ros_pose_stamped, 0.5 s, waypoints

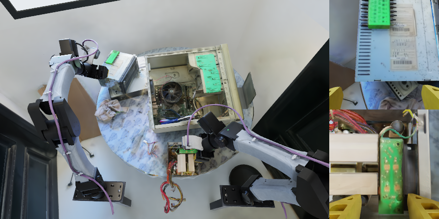R 160 -95 87, -1 43 -90, 100 3 0, 45. L 509 370 202, 61 -20 -77, -27 -96 4, 77. Camera -100 18 861, 52 3 -85, 3 -100 -1
right_pose: {position: {x: 0.1597, y: -0.0949, z: 0.0871}, orientation: {x: -0.681, y: -0.698, z: -0.152, w: 0.158}}
right_gripper: {position: 0.0448}
left_pose: {position: {x: 0.5092, y: 0.3701, z: 0.2016}, orientation: {x: 0.933, y: -0.121, z: 0.334, w: 0.064}}
left_gripper: {position: 0.0771}

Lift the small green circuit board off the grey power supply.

right_pose: {position: {x: 0.1611, y: -0.0956, z: 0.0845}, orientation: {x: -0.684, y: -0.696, z: -0.152, w: 0.158}}
right_gripper: {position: 0.0337}
left_pose: {position: {x: 0.4385, y: 0.3549, z: 0.2378}, orientation: {x: 0.903, y: -0.174, z: 0.383, w: 0.086}}
left_gripper: {position: 0.0779}
